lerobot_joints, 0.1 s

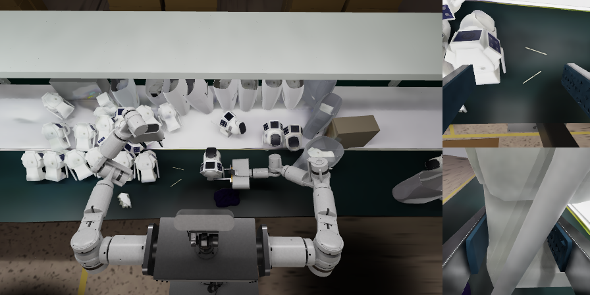R joints -26 77 -16 -52 11 -45 46, 430 -14 124, 3 98 -18, 99 0 13, 40. L joints -155 -83 133 -84 -50 120 -58, 520 303 285, 10 -5 -99, 9 -99 6, 75. Camera -108 -45 1406, 48 0 -88, 1 -100 0
{"right_j1.pos": -26.3, "right_j2.pos": 77.2, "right_j3.pos": -16.4, "right_j4.pos": -52.5, "right_j5.pos": 10.9, "right_j6.pos": -44.8, "right_j7.pos": 46.0, "right_grip.pos": 42, "left_j1.pos": -155.0, "left_j2.pos": -83.2, "left_j3.pos": 132.9, "left_j4.pos": -84.4, "left_j5.pos": -50.1, "left_j6.pos": 119.9, "left_j7.pos": -57.7, "left_grip.pos": 80}

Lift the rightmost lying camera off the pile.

{"right_j1.pos": -30.6, "right_j2.pos": 70.5, "right_j3.pos": -13.6, "right_j4.pos": -50.9, "right_j5.pos": 12.7, "right_j6.pos": -50.0, "right_j7.pos": 43.5, "right_grip.pos": 9, "left_j1.pos": -155.0, "left_j2.pos": -78.7, "left_j3.pos": 132.3, "left_j4.pos": -79.8, "left_j5.pos": -49.2, "left_j6.pos": 118.4, "left_j7.pos": -52.0, "left_grip.pos": 79}
